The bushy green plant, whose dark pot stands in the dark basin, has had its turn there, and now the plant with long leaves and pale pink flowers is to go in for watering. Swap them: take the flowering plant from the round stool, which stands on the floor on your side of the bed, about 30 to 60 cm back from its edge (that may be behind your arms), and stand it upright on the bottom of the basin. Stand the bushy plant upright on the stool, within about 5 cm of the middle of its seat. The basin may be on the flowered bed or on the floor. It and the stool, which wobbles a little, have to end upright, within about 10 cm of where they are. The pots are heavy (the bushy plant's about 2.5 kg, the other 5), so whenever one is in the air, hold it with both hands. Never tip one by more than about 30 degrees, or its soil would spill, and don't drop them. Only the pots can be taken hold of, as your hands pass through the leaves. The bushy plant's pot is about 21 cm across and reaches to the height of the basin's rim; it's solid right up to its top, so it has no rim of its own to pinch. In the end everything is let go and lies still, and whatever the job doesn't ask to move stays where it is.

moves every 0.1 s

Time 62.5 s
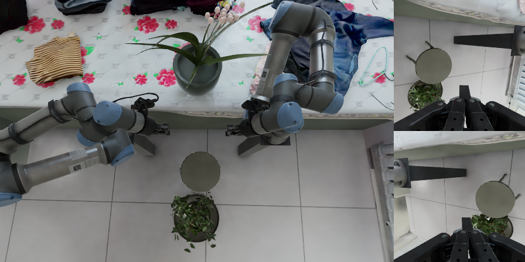C576 R532722302450587500587550500000 L470721303551586500586449500001

R499504484500500499500 L499505484
R499505484 L499505484500500501500
R500505484 L499506484
R500505484 L499505484
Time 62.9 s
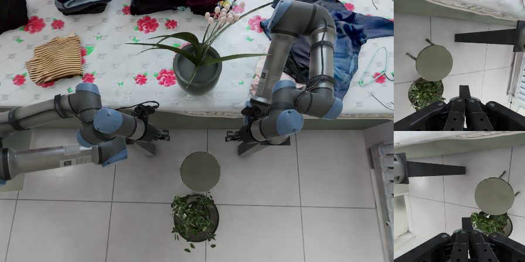C576 R532723296451587500587549500000 L470723297550587500587450500001

R500505485 L499506484
R500506485500500499500 L499506484500500501500
R499507484 L499507484
R500507484 L499507485
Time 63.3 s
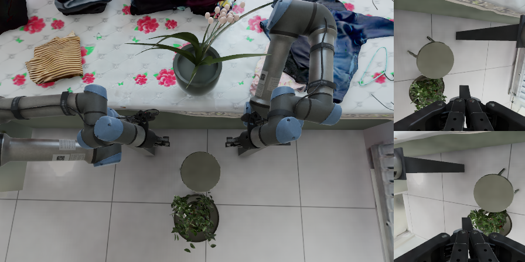C576 R532725291451587500587549500000 L470725291549587500587451500001

R500507485 L499506485500500501500
R500506485 L499507484
R499507485 L499506484
R499507484500500499500 L500506484
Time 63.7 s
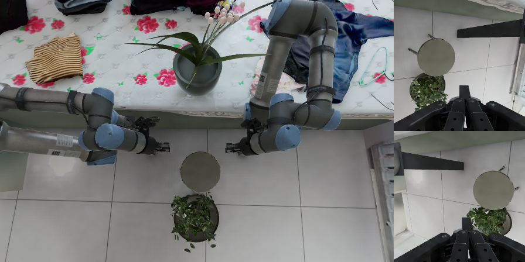C576 R532727285452588500588548500000 L470727286548587500587452500001

R499507485 L499506485
R500508485 L499508485
R500508485 L498508485500500501500
R500509485 L499509485
